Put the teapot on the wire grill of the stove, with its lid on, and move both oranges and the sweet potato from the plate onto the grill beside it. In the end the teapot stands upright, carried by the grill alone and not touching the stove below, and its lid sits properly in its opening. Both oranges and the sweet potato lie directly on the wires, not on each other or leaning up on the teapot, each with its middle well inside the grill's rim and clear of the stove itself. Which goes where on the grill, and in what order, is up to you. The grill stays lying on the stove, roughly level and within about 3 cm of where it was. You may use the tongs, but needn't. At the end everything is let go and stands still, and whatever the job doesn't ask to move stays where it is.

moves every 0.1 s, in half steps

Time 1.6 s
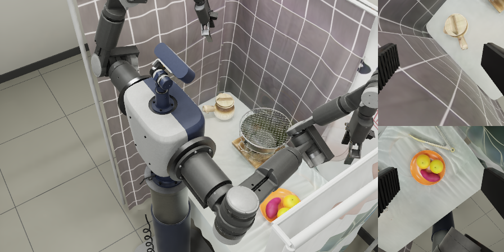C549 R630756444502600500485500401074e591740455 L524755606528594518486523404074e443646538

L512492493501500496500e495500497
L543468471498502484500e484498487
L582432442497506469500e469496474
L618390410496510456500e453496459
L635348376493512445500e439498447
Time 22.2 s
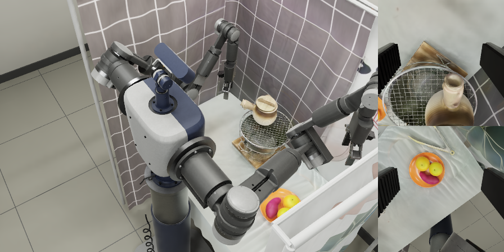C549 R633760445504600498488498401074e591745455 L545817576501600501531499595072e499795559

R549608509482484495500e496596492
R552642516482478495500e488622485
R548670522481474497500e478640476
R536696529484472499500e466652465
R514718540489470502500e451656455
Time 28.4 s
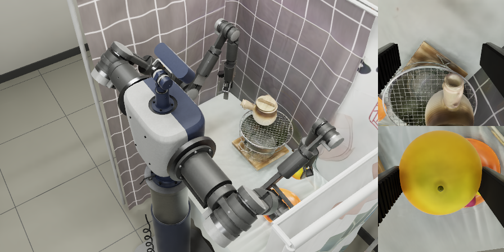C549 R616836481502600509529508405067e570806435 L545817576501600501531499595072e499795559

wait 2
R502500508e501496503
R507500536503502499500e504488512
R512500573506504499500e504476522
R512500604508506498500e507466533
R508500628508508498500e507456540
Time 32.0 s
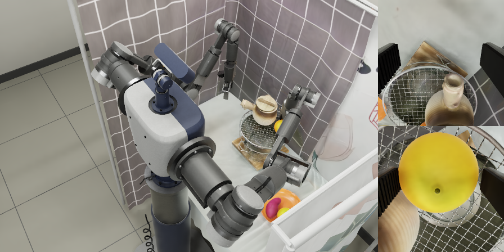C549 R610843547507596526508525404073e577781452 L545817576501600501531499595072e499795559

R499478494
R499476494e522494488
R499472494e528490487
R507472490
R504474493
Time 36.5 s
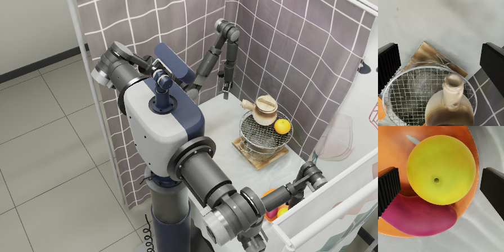C549 R608879453496600496480495402073e549826415 L545817576501600501531499595072e499795559

R498512499e515506474
R498514499e518506469
R503514492
R502512497
R500512500
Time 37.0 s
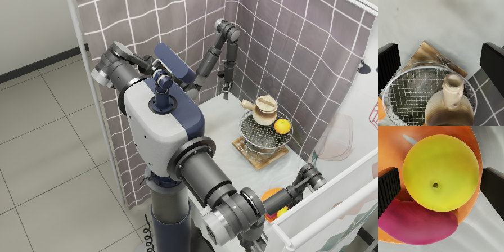C549 R608883453496600496480495402073e551827410 L545817576501600501531499595072e499795559

R498508499
R498506499e512502482
R500506500e516502479
R503504495498498499495
R501500498500500500495
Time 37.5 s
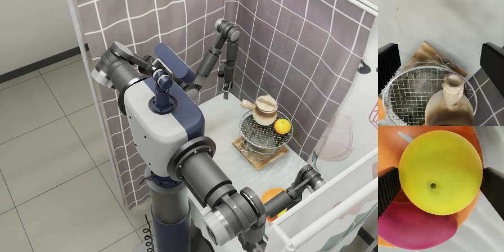C549 R607885452496600496481495402071e552828408 L545817576501600501531499595072e499795559

R500500500500500500495
R502500501500500500492
R502500501500500500492
R500500500500500500492
R500500500500500500495
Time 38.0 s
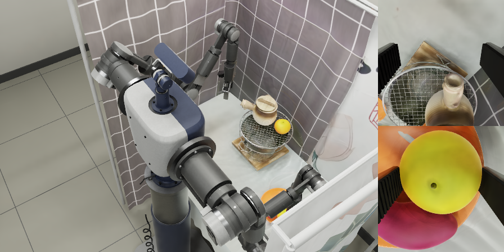C549 R607885452496600496481495402068e553828408 L545817576501600501531499595072e499795559

R500500500500500500495
R500494500500500500506
R500488500
R502480501
R502472501
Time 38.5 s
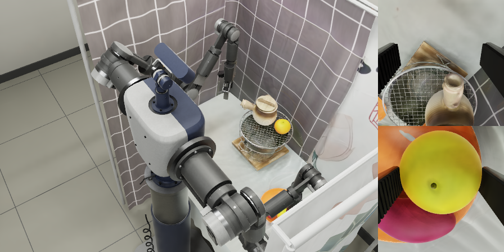C549 R606882452495600495481495402068e553827408 L545817576501600501531499595072e499795559

R503478502
R503490502e514498493
Re511500491
hold
hold
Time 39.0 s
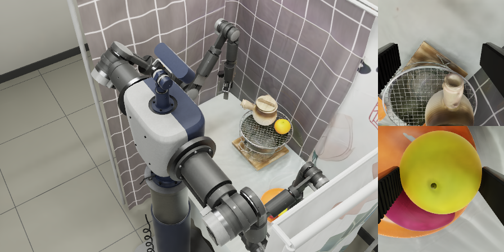C549 R607880452496600496480495402068e555827408 L545817576501600501531499595072e499795559

hold
hold
R493480532502498501500e509492518
R473424609508496503500e529466568
R451358681512492501500e545434617
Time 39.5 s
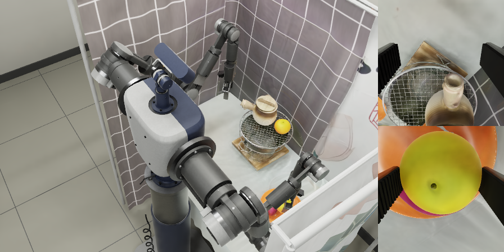C549 R603870466494600498481497402068e559823415 L545817576501600501531499595072e499795559

R437316699511486495500e549406639
R438318665507484490500e542402624
R458372602504488491500e527426583
R484446542503494495500e508468534
R498486511
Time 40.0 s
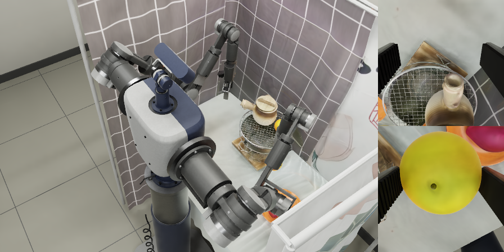C549 R592840494499600502490502401068e566806437 L545817576501600501531499595072e499795559

hold
hold
hold
R497498512501498498500e502496504
R491492547504492498500e507482514
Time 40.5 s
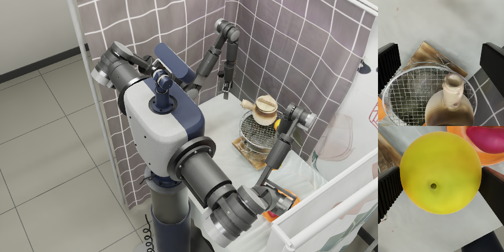C549 R592840495499600502490502401068e566806437 L545817576501600501531499595072e499795559

R479486585507484497500e516464527
R465482614508480496500e522450536
R454480630511478495500e526436544
R445482629508480496500e525426545
R446490618505486496500e524420547
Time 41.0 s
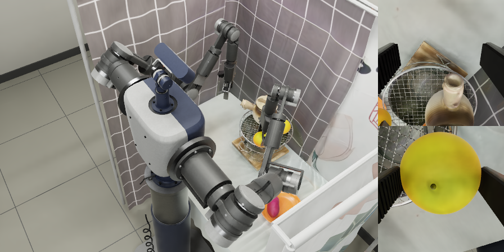C549 R580837527500599511507511401068e572791447 L545817576501600501531499595072e499795559

R453496599505492496500e520418542
R467500579e517424536
R483504558501502496500e512430529
R495502540501504496500e507446522
R500502522501502496500e504466512
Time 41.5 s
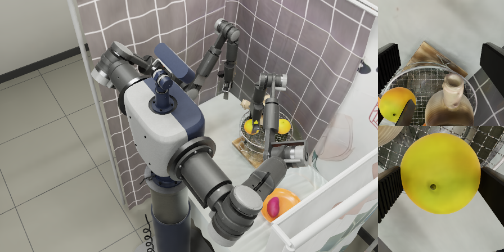C549 R573838544502599513507513401067e576775455 L545817576501600501531499595072e499795559

R502500508e501486506
hold
hold
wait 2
R500510500
R501520498
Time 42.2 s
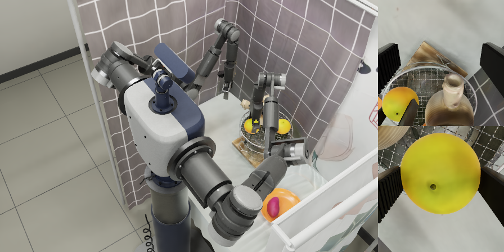C549 R574839545504599514507513401067e576774455 L545817576501600501531499595072e499795559

R499516497
R498514496
R498514499e507492500
R498512499e508490498
R506508499
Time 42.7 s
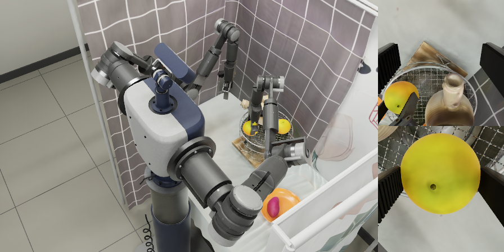C549 R572842545503599513508513401067e577774455 L545817576501600501531499595072e499795559

R502504501500502500514
R500502500500502500508
R498500499500500500506
hold
hold
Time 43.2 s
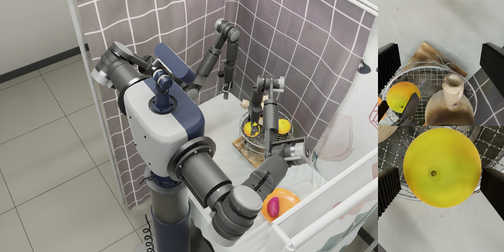C549 R573843545503599513507513401073e577774455 L545817576501600501531499595072e499795559

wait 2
R501492498
R501484498
R499478497
R499474497
R501472498e513476502
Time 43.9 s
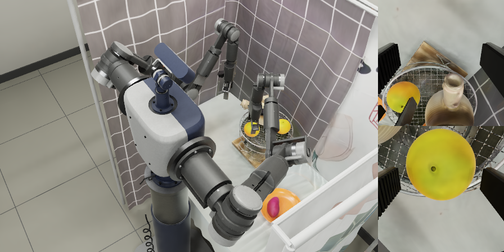C549 R572838544503599513507513401073e578773455 L545817576501600501531499595072e499795559

R501470498e515472503
R507474497
R503486499
R500496500
hold
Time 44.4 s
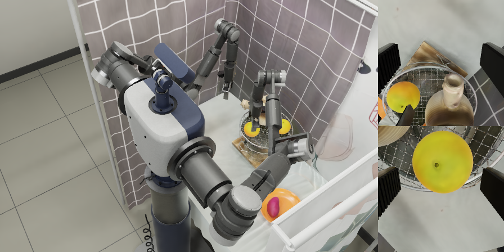C549 R572834544503599514507513401073e580770455 L545817576501600501531499595072e499795559

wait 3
R500500500500498500500e499498502
R499498497498492499500e497504501
R498498492498486499500e494514498
R493500488500480500500e493524496
R494502484500474500500e493530493
R499502480498470499500e489534491
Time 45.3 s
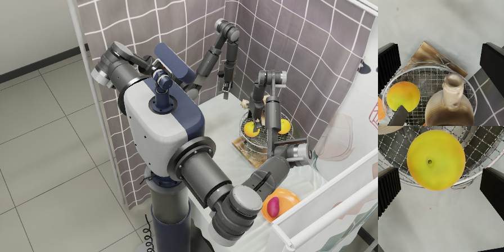C549 R573833541503599513526512404073e578774454 L545817576501600501531499595072e499795559

R502502475498468499500e487538491
R506502470498468499500e484544487
R509504465497468501500e483546486
R514506461497468501500e482548483
R520508456497470501500e482550481
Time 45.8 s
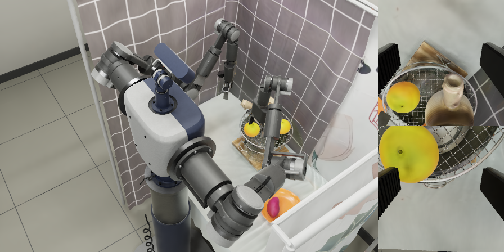C549 R576833532501599511555509417073e574785450 L545817576501600501531499595072e499795559

R522512450497472501500e480548479
R523514443497474501500e478548478
R524516442496476502500e478546478
R524520439495480504500e480540479
R521520440495482504500e482538481
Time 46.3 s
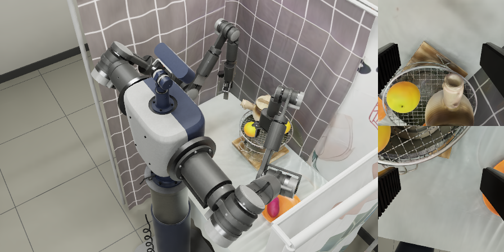C549 R583836517499600507573506432073e570795446 L545817576501600501531499595072e499795559

R517520442493484503500e481534482
R514518447496488502500e484528484
R510514456496490502500e486524486
R508512467496494502500e489516491
R503508481e493510496
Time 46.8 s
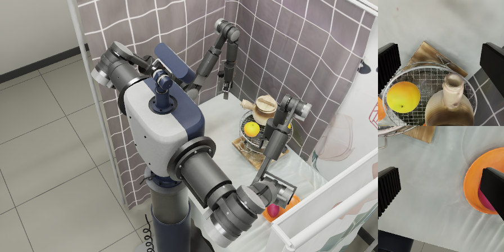C549 R587839506497600503579504439073e566801442 L545817576501600501531499595072e499795559

R500504493e497504498
hold
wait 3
R502506497500496500500e499502497
R507516490500492500500e496510492
R513530477501488503500e489520483
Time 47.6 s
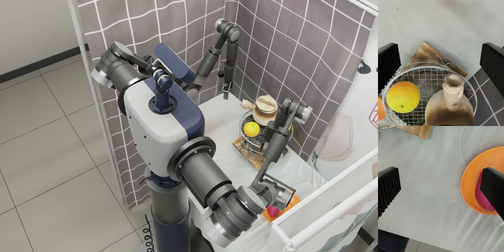C549 R588842503496600503582505443073e565804441 L545817576501600501531499595072e499795559

R518542466501482503500e484530477
R522554452499478502500e479538469
R523562443497476501500e474542463
R524568435497476501500e472544459
R523568426497476501500e468544457
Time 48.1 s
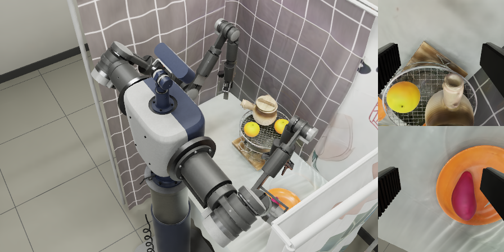C549 R594856490495600501593505464073e560812433 L545817576501600501531499595072e499795559

R519566421496476499500e468540457
R517560425493480500500e471536461
R512552431493482500500e476528467
R509538446496486499500e480522472
R503524466497492501500e487514484
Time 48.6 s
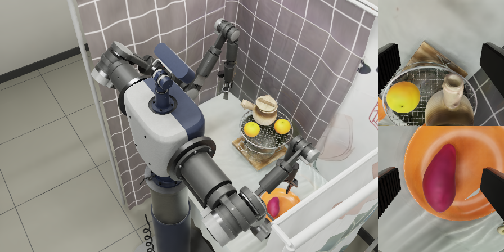C549 R598868474496600496598503481073e553820425 L545817576501600501531499595072e499795559

R500510486e494506494
hold
hold
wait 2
R497536486500508500500e478512486
R487602458500520500500e438534459
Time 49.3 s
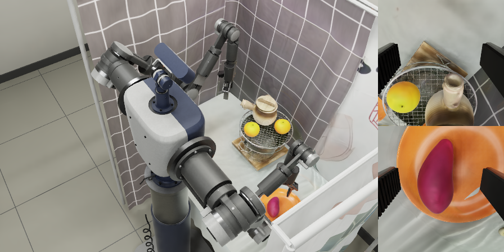C549 R599874471497600497597502477073e551822423 L545817576501600501531499595072e499795559

R476616443497522501500e428536452
R476564460496510502500e457520471
R489518488
hold
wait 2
R500500500500500500495
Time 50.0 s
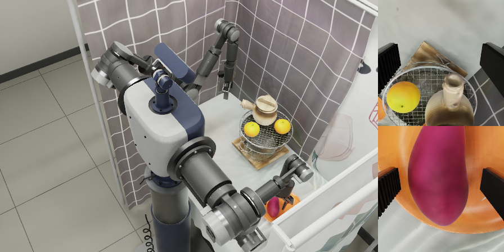C549 R596886465496600495595502470072e543826417 L545817576501600501531499595072e499795559

R500500500500500500495
R500500500500500500495
R500500500500500500492
R500500500500500500492
R500500500500500500492
